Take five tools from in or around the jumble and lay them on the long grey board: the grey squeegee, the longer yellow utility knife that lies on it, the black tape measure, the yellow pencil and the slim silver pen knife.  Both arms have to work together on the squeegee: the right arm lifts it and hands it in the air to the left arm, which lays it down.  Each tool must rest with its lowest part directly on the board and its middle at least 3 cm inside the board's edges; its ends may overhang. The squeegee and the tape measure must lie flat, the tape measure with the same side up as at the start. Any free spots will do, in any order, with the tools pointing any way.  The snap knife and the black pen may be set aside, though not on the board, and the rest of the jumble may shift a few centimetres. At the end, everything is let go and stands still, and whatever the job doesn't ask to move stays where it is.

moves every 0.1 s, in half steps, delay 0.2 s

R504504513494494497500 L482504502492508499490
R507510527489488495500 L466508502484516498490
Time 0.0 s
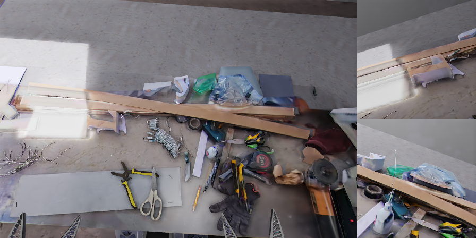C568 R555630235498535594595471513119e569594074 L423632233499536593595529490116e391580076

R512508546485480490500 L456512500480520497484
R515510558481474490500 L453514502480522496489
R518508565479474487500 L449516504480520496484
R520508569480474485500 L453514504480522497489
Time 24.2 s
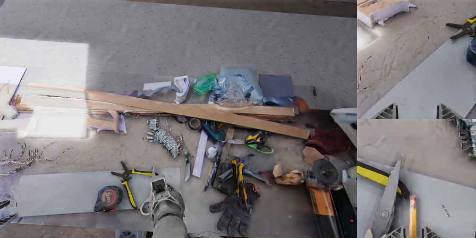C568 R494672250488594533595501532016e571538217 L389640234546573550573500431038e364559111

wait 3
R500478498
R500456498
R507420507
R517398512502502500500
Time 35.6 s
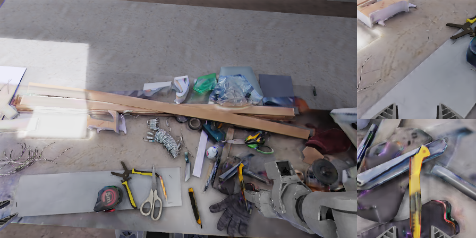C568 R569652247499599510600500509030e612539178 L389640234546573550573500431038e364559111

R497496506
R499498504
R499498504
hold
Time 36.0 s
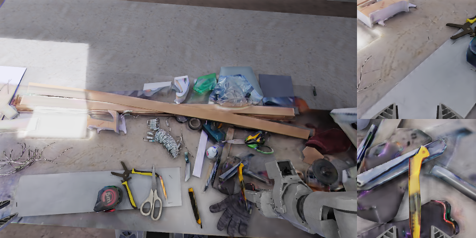C568 R569652247498599511600501509030e613541177 L389640234546573550573500431038e364559111

hold
R500522500504500501500
R502546500508500501500
R497562492508500503500
R497562492506500503500
R495552491
R497544490502500500500
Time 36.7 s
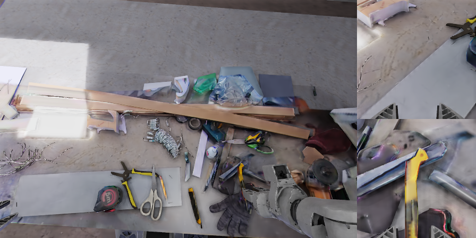C568 R570661248498598517599500510030e614545175 L389640234546573550573500431038e364559111

R499534492
R497528492
R499522496
R499516496
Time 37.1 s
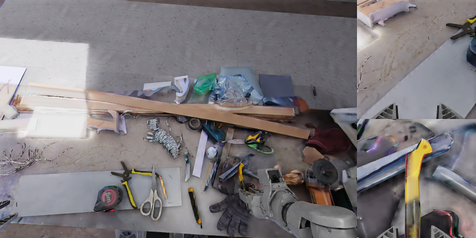C568 R570668247498598518599500510030e615548174 L389640234546573550573500431038e364559111

R500512498
R500510500
R500506500
hold
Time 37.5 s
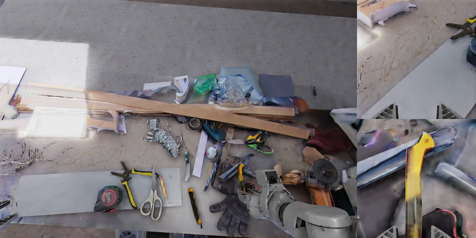C568 R570670247498598518599500510030e615549174 L389640234546573550573500431038e364559111

hold
hold
R500502502500502500471
R500502502500502500471
R498500500500500502486
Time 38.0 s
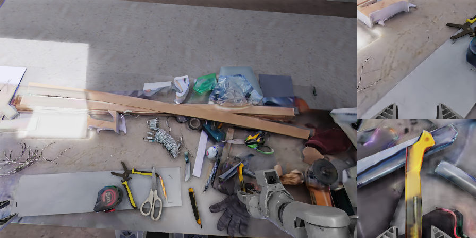C568 R570670247498598518599500510016e615549174 L389640234546573550573500431038e364559111

R498500500500500500486
R498500500500500500486
R498474500
R498448500
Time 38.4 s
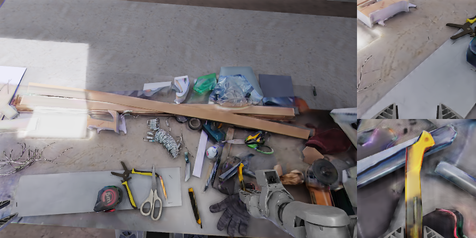C568 R570670247498598518600500510015e615549174 L389640234546573550573500431038e364559111

R494414501
R490392501502496500490
R450410500504482502490
R410438497504472502490
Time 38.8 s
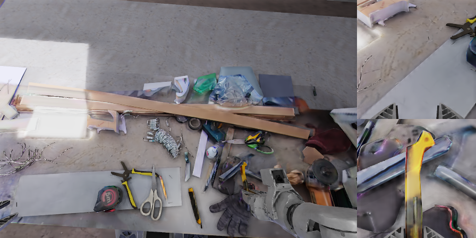C568 R566653247497598518599501512015e614544174 L389640234546573550573500431038e364559111

R384470491504466502490
R379496487504464502490
R377508483501464504490
R377510484501464504490
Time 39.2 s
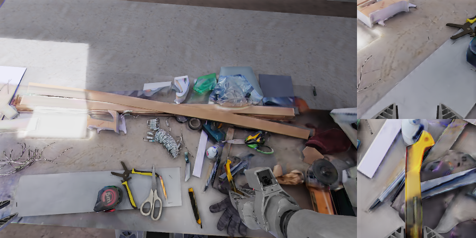C568 R546647246491597520595503532015e611538180 L389640234546573550573500431038e364559111

R377510484502464502490
R377512484502464502490e446504576
R376512488502464502490e440514575
R383518483500464502490
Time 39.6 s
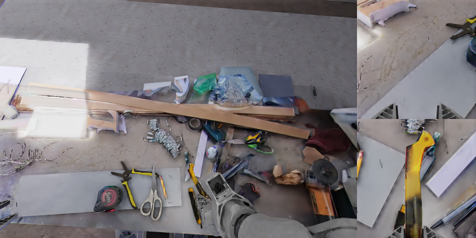C568 R520646245482596520583504555015e601534194 L389640234546573550573500431038e364559111

R381516487500464502490
R378512493502464502490
R377510497504464502490e416526562
R379510497502464502490e412536555
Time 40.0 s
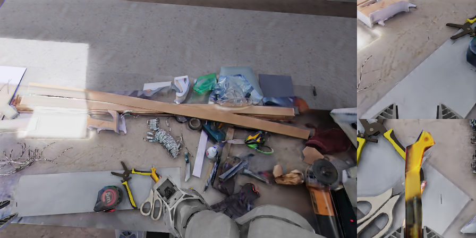C568 R494647244475595516567505574015e586536208 L389640234546573550573500431038e364559111

R382516495500464502490
R381514499502464502490
R379512503502464502490
R378510505502464502490e392544529
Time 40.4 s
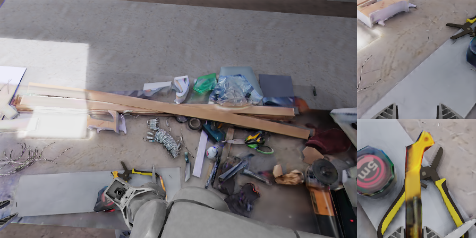C568 R469648246469594512546504589015e568541218 L389640234546573550573500431038e364559111

R378510507502464502490e391550518
R383516501500466500490
R391512500502470500490
R395506503502472502490
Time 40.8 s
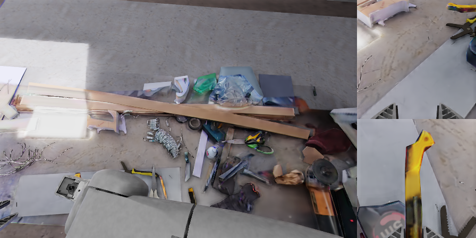C568 R441649249464593505520502598015e545548221 L389640234546573550573500431038e364559111

R409512503501476504490e417536488
R427526503502480502490e429542485
R446544495500484502490
R460556499500488500490
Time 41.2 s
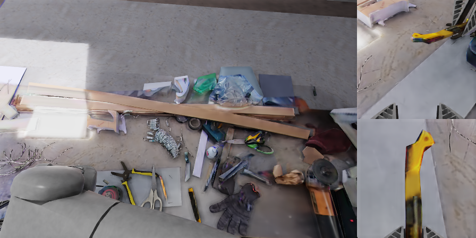C568 R425651250462592501505501600015e530553220 L389640234546573550573500431038e364559111

R480562497
R490562497
R500552498e497546494
R502540498e501540496
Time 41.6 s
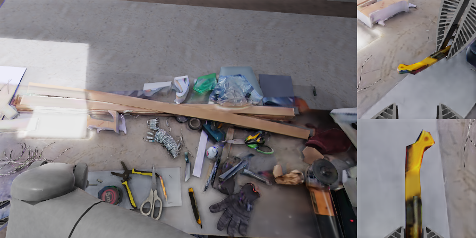C568 R420661250462592499500501600015e523561217 L389640234546573550573500431038e364559111

R503530492
R504524499
R504520502
R504520502
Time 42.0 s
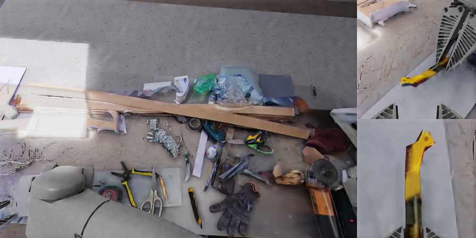C568 R420667250462592499500501600015e522566216 L389640234546573550573500431038e364559111

R506520503
R506518503
R506516503
R508514503e504520497
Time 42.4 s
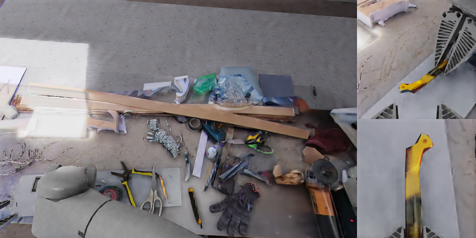C568 R419670250461592499500501600015e521569216 L389640234546573550573500431038e364559111

R508514501e504520497
R505512495
R504508497500500500514
R504504499500500500513
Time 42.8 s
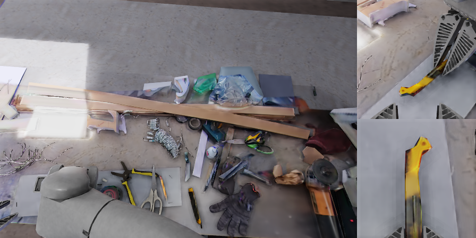C568 R420672250461592499499501600015e522571216 L389640234546573550573500431038e364559111

R504502501500500500511
hold
hold
hold
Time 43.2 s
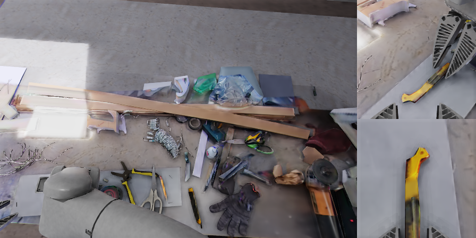C568 R420672250461592499499501600025e522570216 L389640234546573550573500431038e364559111

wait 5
R500476500
R500452500
R516424504
R531408506500502498500
R557434513502506500500
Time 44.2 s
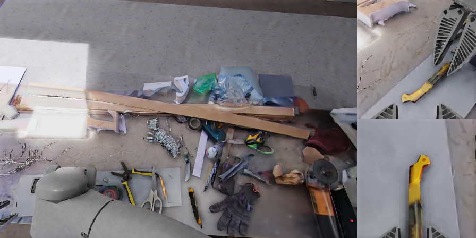C568 R420664249461592498499502600025e525567217 L389640234546573550573500431038e364559111

R573468513504508501500e580496520
R583488511502508500500e585510515
R554502503
R552504503
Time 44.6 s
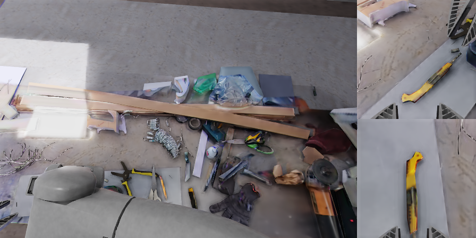C568 R433654251460592501503500600025e538562221 L389640234546573550573500431038e364559111

R562502502498504500500
R578502506500508502500
R552500505
R552502503500504500500
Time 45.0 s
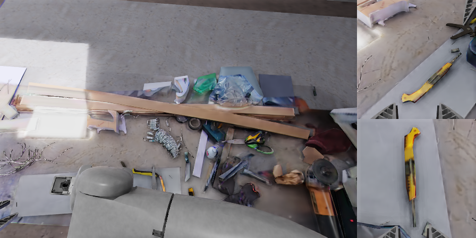C568 R444655251460591502505500600025e549562222 L389640234546573550573500431038e364559111

R564502502500506500500
R578502504500508500500
R552502503
R552504505498504500500
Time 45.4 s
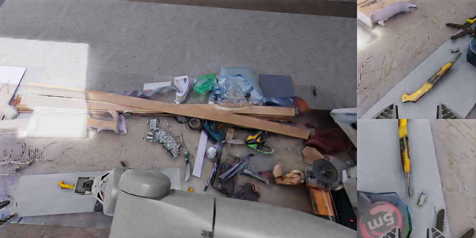C568 R455654251459591504509500600025e561563221 L389640234546573550573500431038e364559111

R568506503500506500500
R580504504500506500500
R552502503
R550502504500504502500e545510479
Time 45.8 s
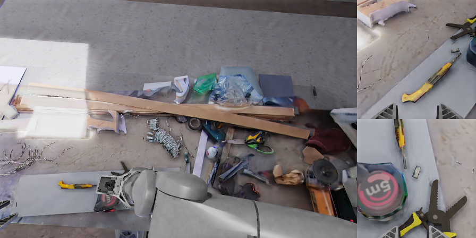C568 R468655251459591505512500599025e574563217 L389640234546573550573500431038e364559111

R564504502500506502500e558514469
R577504500500508502500
R551504498
R550504500498504500500
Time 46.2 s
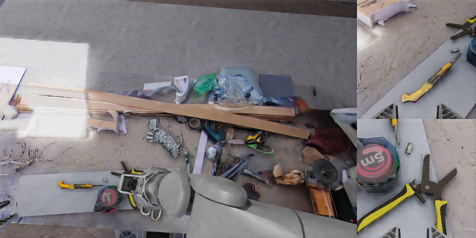C568 R478655252458590507515499599025e583564212 L389640234546573550573500431038e364559111

R565506498498504500500
R576502502500506502500
R548500500
R550502502500506500500e534510468
